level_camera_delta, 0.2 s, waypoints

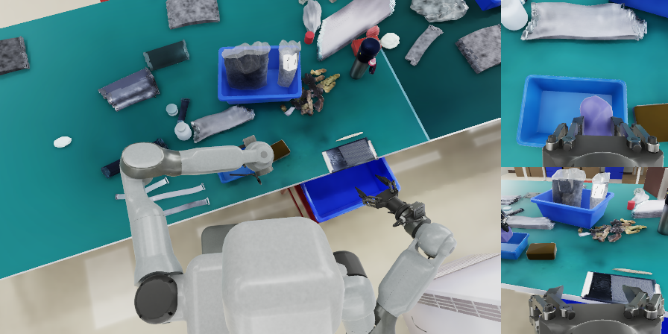R 408 1131 288, -42 56 71, 87 1 50, 89. L -19 1224 414, -15 93 33, 91 0 42, 38. Camera 1326, -1 96 29, 100 1 0

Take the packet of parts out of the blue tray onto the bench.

L490499500500506500494
